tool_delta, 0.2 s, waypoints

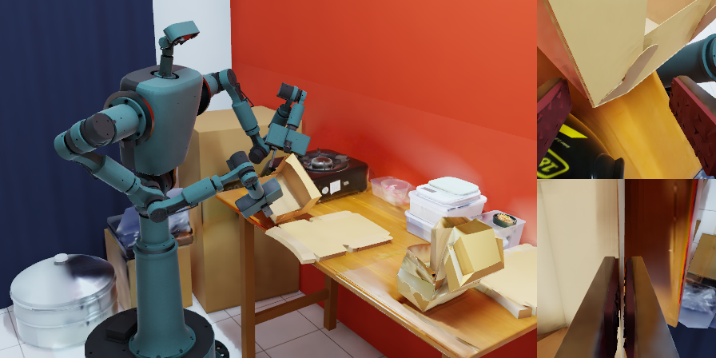R -11 785 1846, 17 66 73, -85 48 -24, 1. L 37 686 2004, -32 82 -47, -92 -38 -4, 50. Camera 843, 0 34 94, 100 0 0

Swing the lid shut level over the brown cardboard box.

R500500500500500500499 L500500500500500500499
